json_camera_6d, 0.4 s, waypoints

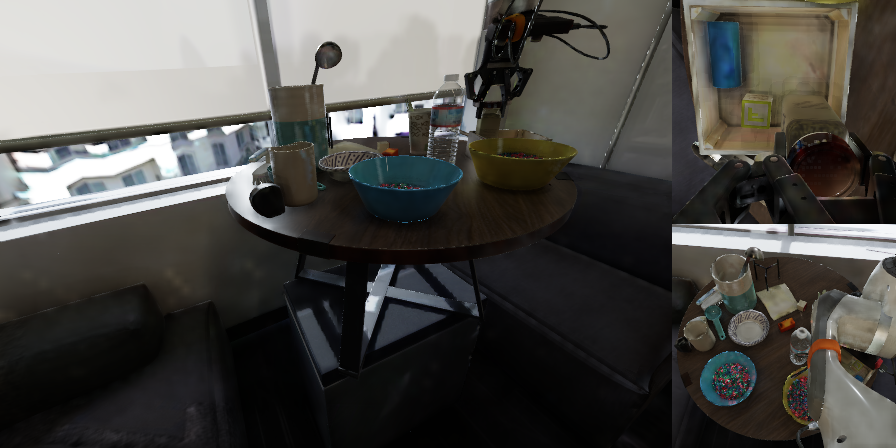R 376 -270 660, 7 88 47, -99 1 14, 44. Camera 202, -6 -88 -47
{"arm": {"position": [0.376, -0.270, 0.660], "rotation": [-0.118, 0.475, -0.872, -0.991, 0.006, 0.137], "gripper": 0.044}}

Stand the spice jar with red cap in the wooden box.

{"arm": {"position": [0.378, -0.251, 0.664], "rotation": [-0.120, 0.479, -0.870, -0.991, -0.001, 0.136], "gripper": 0.004}}
